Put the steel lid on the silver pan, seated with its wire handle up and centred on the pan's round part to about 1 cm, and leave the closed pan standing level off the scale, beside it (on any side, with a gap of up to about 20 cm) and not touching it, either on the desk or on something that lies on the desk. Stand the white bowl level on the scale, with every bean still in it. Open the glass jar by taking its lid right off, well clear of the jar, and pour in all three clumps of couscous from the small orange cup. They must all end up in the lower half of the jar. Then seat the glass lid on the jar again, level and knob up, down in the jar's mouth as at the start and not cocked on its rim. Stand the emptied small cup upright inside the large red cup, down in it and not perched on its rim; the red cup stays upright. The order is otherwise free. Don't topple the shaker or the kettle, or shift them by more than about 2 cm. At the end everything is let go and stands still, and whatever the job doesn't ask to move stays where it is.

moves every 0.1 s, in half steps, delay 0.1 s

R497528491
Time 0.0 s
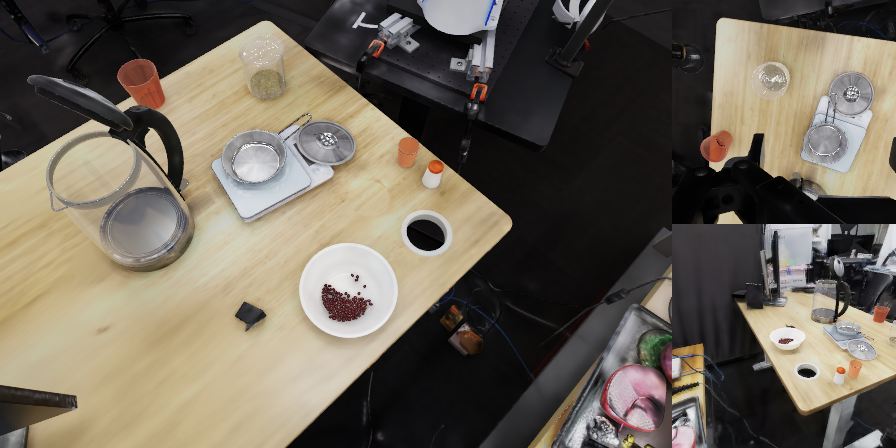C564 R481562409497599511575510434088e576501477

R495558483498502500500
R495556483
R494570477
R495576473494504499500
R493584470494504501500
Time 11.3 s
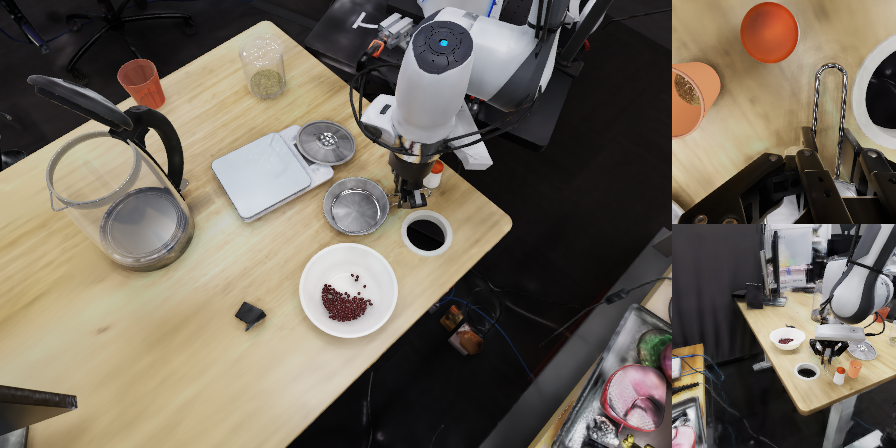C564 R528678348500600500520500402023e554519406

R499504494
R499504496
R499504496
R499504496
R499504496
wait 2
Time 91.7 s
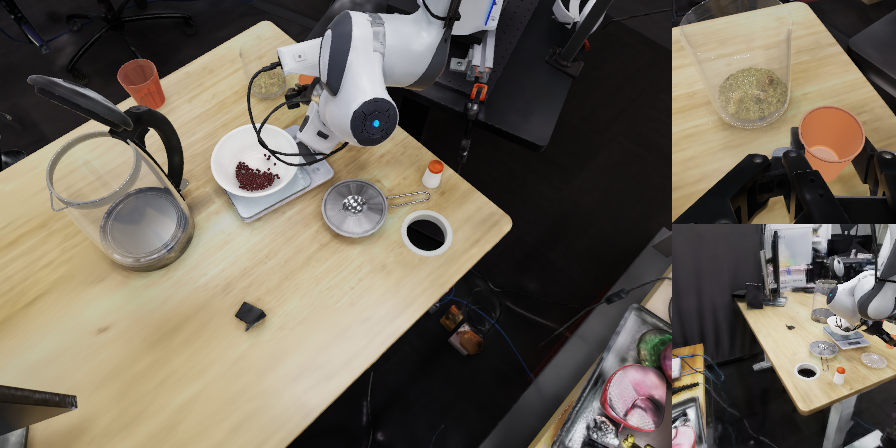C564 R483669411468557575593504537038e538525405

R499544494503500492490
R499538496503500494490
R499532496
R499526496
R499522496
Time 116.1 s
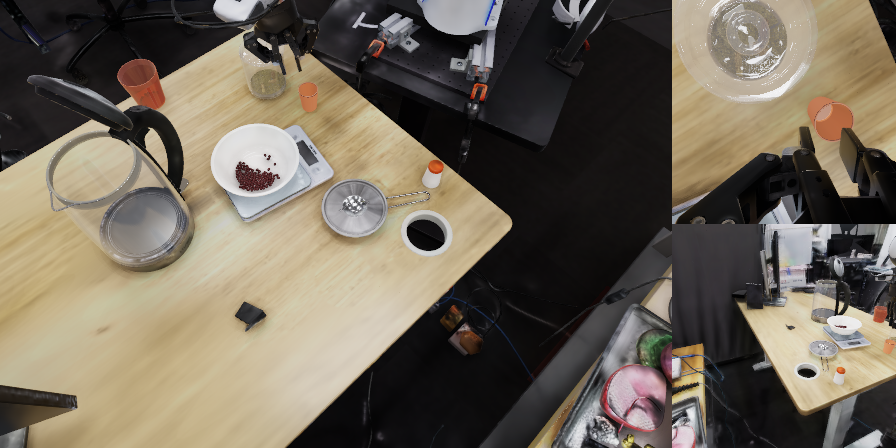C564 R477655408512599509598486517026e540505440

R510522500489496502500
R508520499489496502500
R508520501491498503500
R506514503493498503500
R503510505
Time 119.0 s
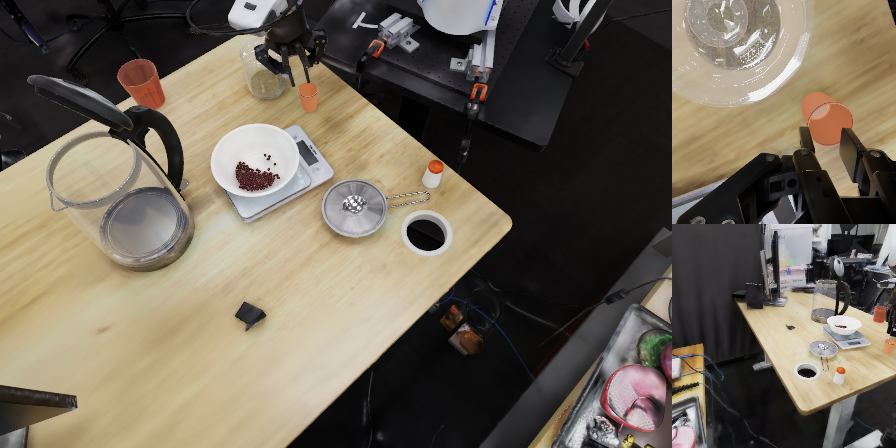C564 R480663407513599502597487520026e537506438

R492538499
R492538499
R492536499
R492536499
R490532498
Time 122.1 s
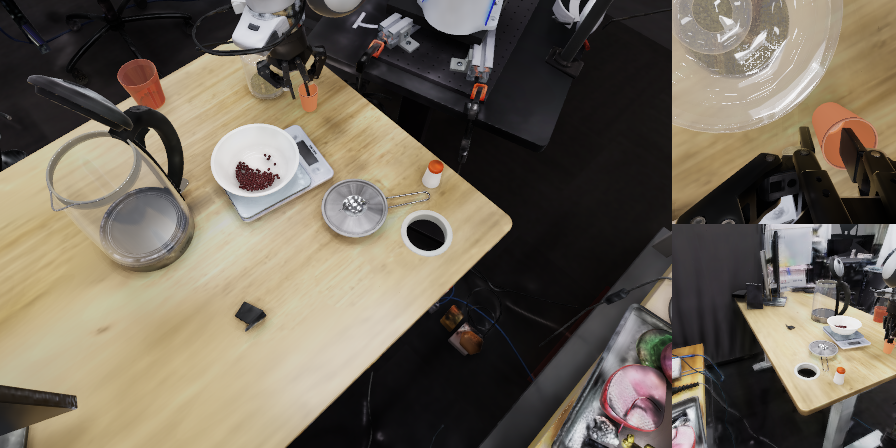C564 R480671407512599503597488520026e531511433

hold
hold
R500496500500500500474
R502496500500500500474
R502498500500500500477
R502500500500500500487
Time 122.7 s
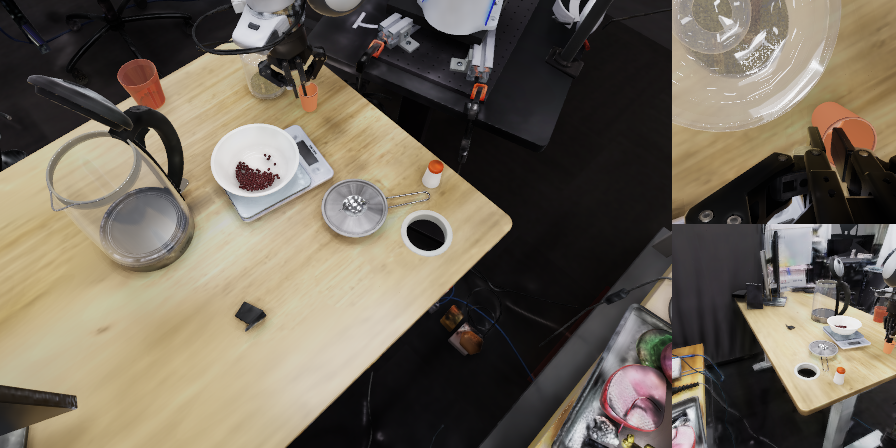C564 R480670407512599502597488520005e531510434

R500500500
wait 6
R493474493
R485448483
R448422474
R410406468
R391416474
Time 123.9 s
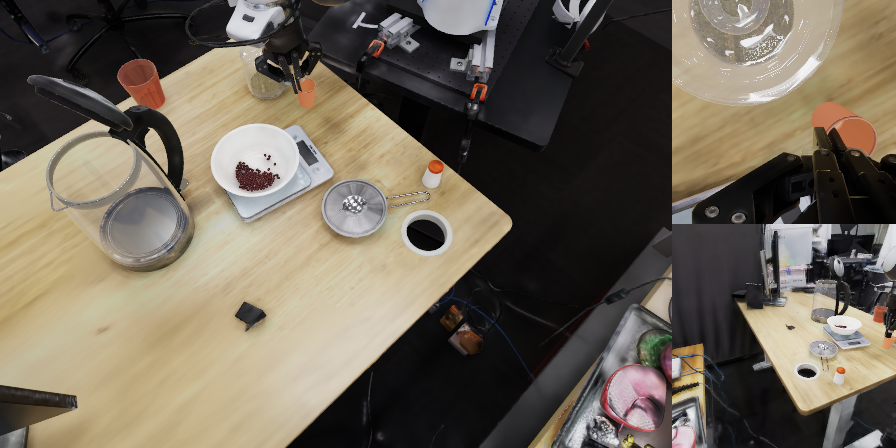C564 R477664405512599501597488521005e533508436

R389434484
R396454494506504499496
R421476500508502499496
R418484502509502497496
R412490503509500497496
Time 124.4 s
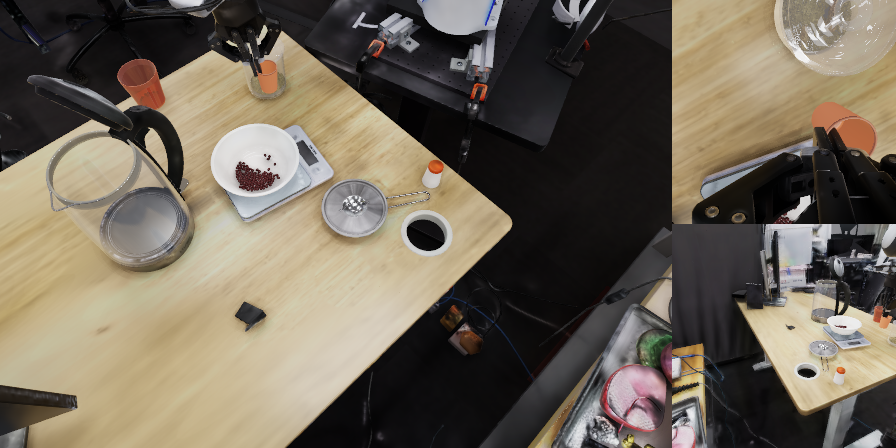C564 R460650401511599499597489521005e534507438

R400488502509500497496
R410494504508500499496
R406496505506498499496
R403496507506498499496
R395494508507498497496
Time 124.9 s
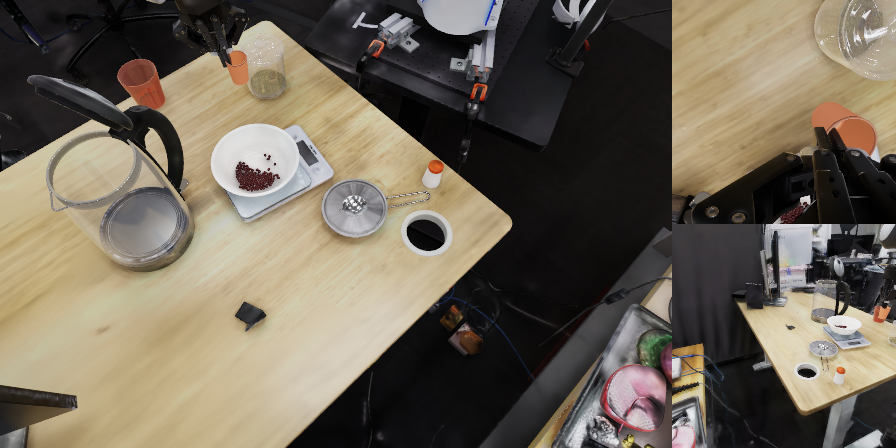C564 R447644401511599499597489519005e530510437

R410498506507498497496
R405500507507498497496
R401502507507498497496
R393502507506496499496
R407506508506496499496
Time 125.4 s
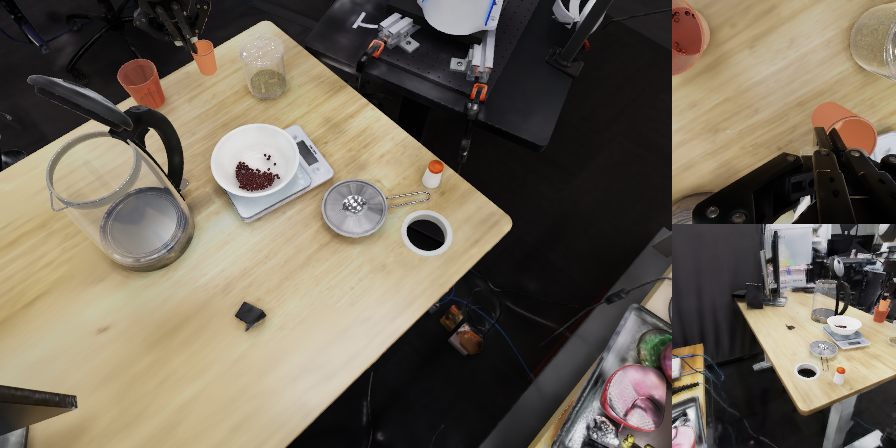C564 R432640403512599499597489519004e523514436

R405510509506498499496
R401512511507498497496
R390512511507498497496
R405514509507498497496
R402524513507498497496
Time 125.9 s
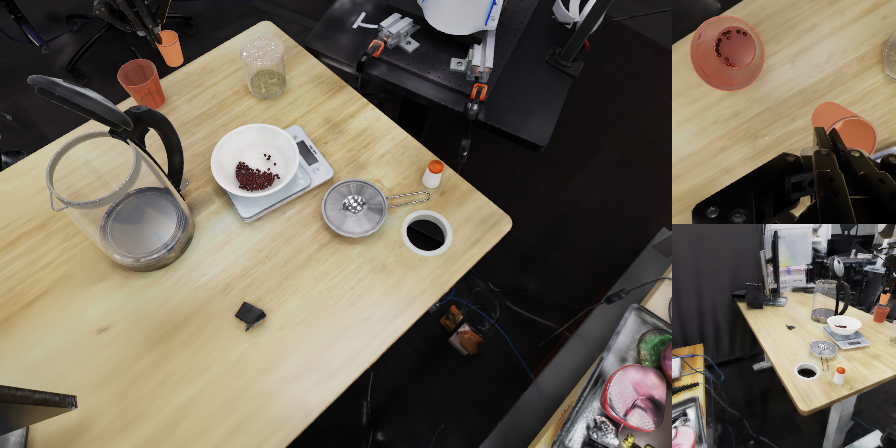C564 R416636405511599500597489520004e514521434

R404532515507498497496
R404534515
R410536514
R432534508
R448542507
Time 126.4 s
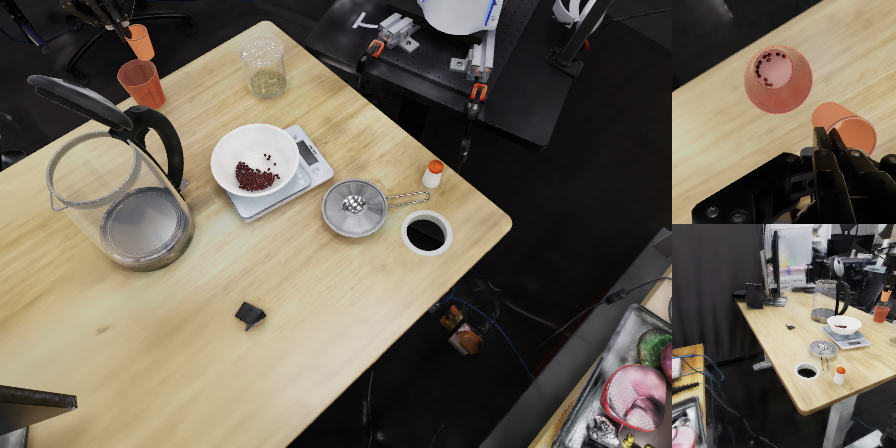C564 R404637409512599501597488519004e506529434

R461546503
R469548505
R473546505
R477542504
R477540502
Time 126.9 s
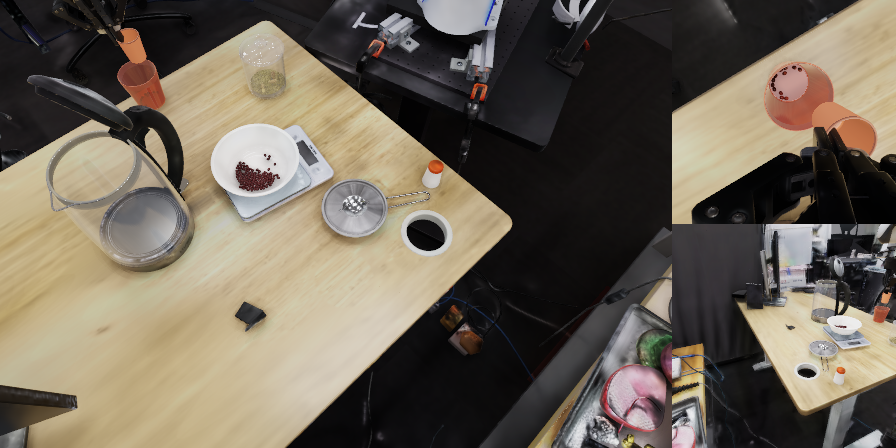C564 R399641411512599502597488520004e502535434

R479538502
R479538502
R482536501
R484532497
R487528494
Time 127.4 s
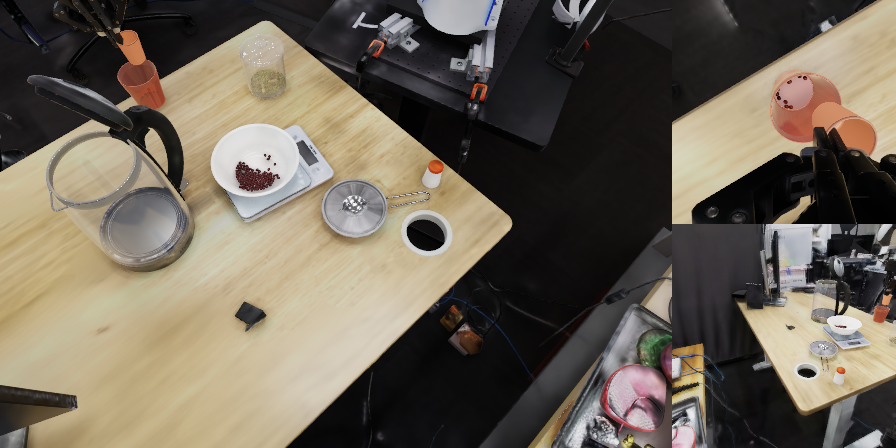C564 R397643413512599503597488520004e500537434

R489526492
R489524492
R491522492
R495518495
R496510497
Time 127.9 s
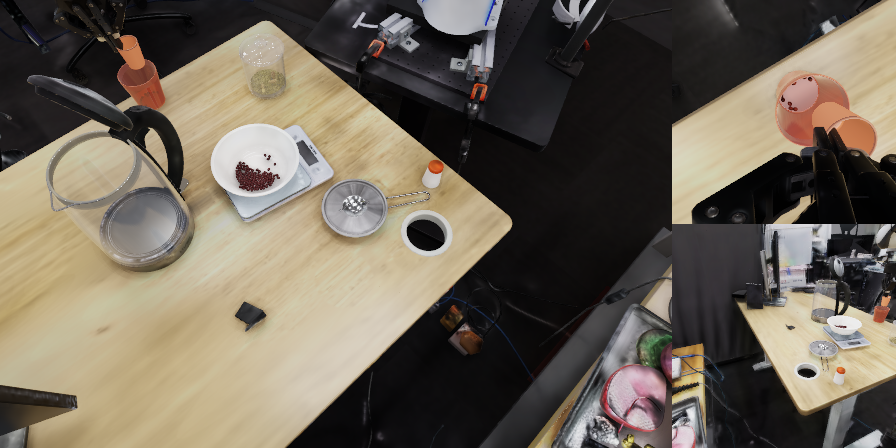C564 R396647412513599503597487520004e498540434

hold
R500494500
R502492500
R502494502
R504498503
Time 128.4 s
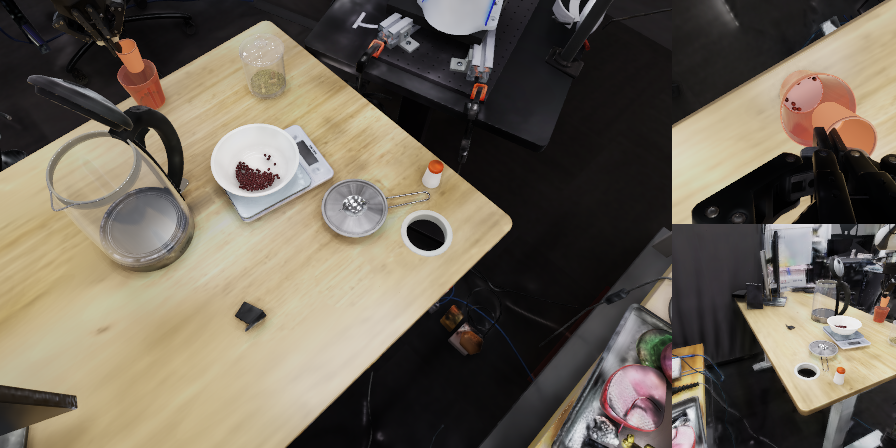C564 R395647411513599503597487520004e498542433

R506498503
R506498503
R506498503
R506498503
R506498503
R506498503
R506498501
R506498501
R504498501
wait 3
